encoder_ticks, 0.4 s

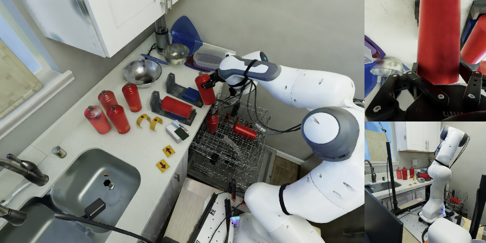R joints -26 25 67 -116 26 155 -72, 469 -528 179, 70 -8 -71, 11 99 -1, 80. Camera 249 197 878, 25 -50 -83, -89 -45 0
1755,2327,2807,731,2347,3816,1228,80

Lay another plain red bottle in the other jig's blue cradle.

1916,2328,2665,803,2224,3768,1354,60
